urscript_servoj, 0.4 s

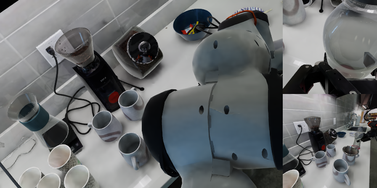R joints 26 21 -29 -119 81 117 51, 614 164 96, 22 80 -56, 96 -27 -1, 62. Camera -1 -1 846, 54 39 -75, 23 -92 -31
servoj([0.4617, 0.3681, -0.5099, -2.0757, 1.4209, 2.0395, 0.8925])
rq_move(77)

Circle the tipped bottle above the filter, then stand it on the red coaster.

servoj([0.4633, 0.3564, -0.5126, -2.0795, 1.4123, 2.0404, 0.8997])
rq_move(192)
